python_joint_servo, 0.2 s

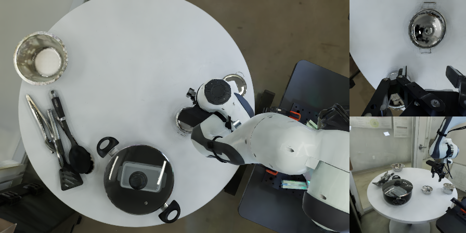R joints 22 20 -21 -146 33 165 66, 442 -40 128, 3 2 -100, 99 -11 3, 74. Camera 486 94 1393, 3 -4 -100, -93 -38 -1
arm.servo_j([0.376, 0.357, -0.370, -2.553, 0.572, 2.876, 1.156])
arm.gripper.move(0.074)

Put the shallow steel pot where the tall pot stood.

arm.servo_j([0.356, 0.517, -0.314, -2.433, 0.596, 2.873, 1.188])
